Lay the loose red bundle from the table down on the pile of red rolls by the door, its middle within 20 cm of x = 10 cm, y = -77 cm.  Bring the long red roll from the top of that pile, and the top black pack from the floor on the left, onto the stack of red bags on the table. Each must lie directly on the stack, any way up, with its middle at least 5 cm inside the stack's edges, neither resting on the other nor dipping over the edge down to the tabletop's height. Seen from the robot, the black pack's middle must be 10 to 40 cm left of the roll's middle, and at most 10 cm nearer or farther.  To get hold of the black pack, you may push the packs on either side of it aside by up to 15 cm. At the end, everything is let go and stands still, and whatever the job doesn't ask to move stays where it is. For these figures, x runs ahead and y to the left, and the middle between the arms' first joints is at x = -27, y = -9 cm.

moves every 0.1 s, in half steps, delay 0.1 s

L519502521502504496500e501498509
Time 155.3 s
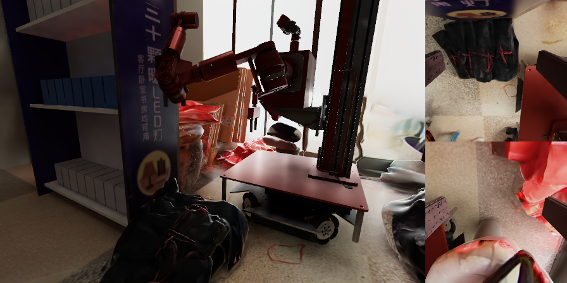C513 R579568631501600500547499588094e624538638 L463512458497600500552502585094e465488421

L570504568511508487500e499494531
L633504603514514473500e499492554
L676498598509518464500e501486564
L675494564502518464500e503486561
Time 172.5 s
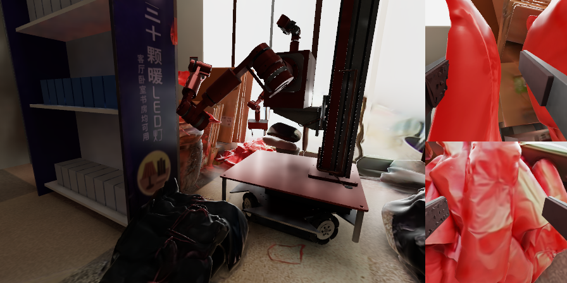C513 R604589691519582554595499468094e624470663 L475478570496513599502599487057e477516445

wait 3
R499510494
R496520486
R497522483
R497522483
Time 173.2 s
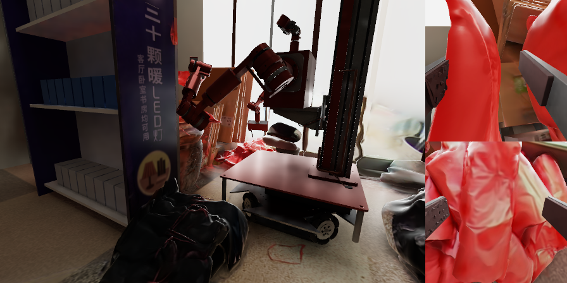C513 R603591688519582554595499468094e622472663 L475478570496513599502599487057e477516445

R497522483
R496522481
R496522481
R497520483499498498500
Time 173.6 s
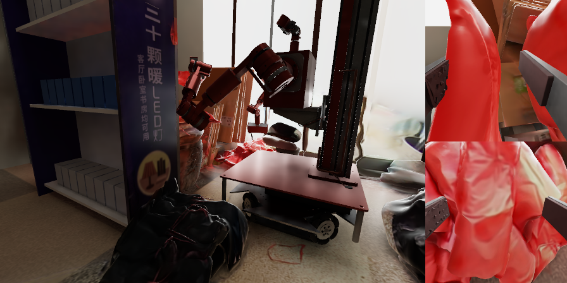C513 R602597684519582553595499468094e618477662 L475478570496513599502599487057e477516445

R497522488e500528500
R497524488e504532500
R499524487
R499524487
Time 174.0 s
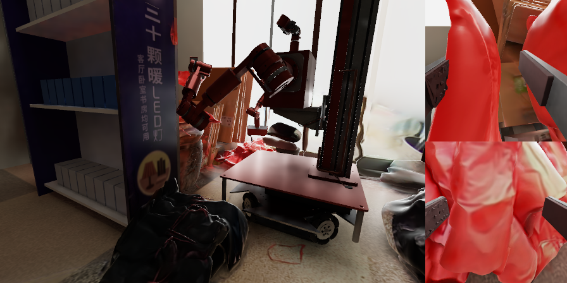C513 R601602681519582553595499469094e616483661 L475478570496513599502599487057e477516445

R497524488
R497526488
R497526488e503532498
R497524488e509532499
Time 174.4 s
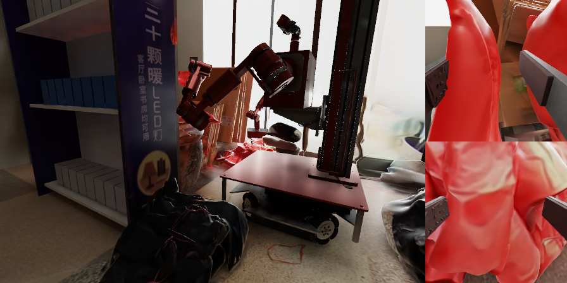C513 R600607678518583553595499469094e615488660 L475478570496513599502599487057e477516445

R499524491
R501526495
R499526494
R500528493
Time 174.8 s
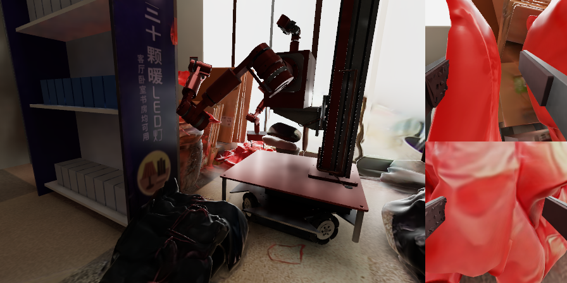C513 R601612677519582554595498469094e615494659 L475478570496513599502599487057e477516445

R500528493e510530497
R499528494e512532497
R500528493
R501524495
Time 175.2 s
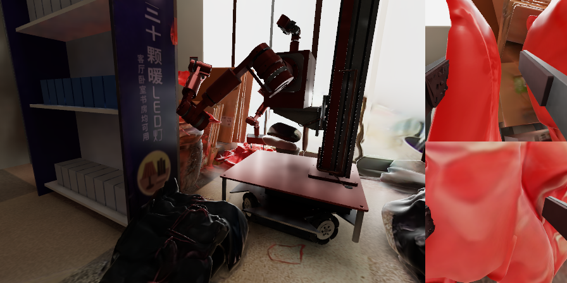C513 R600618676519582554595498469094e615499658 L475478570496513599502599487057e477516445

R499514498498498501460
R500504500498500501460
R500500500500500500460
R500500500500500500460
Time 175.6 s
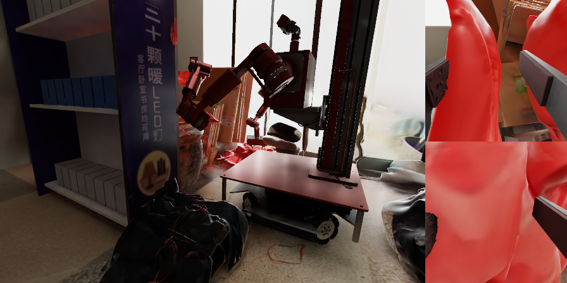C513 R600620675518583553595499470073e615501657 L475478570496513599502599487057e477516445

R500500500500500500460
R500500500500500500460
R497452495
R497404490
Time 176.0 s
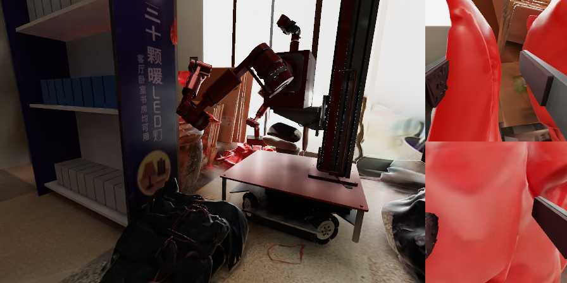C513 R600617674519583552595498469072e616498658 L475478570496513599502599487057e477516445

R494390485500496500490
R489390481502494499490e529440518
R486392473502494499490e526448513
R486396469501494502490
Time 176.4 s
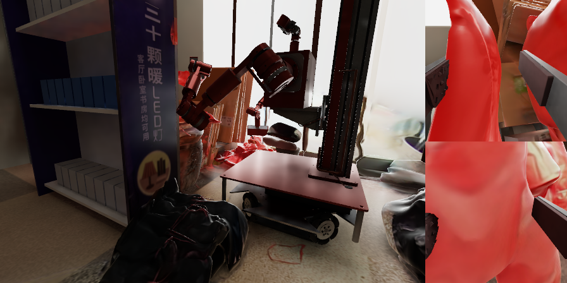C513 R599596671518583553596498472072e619486662 L475478570496513599502599487057e477516445

R481396465499492503490
R483398464500492500490
R478398462500490500490
R471398463500488500490
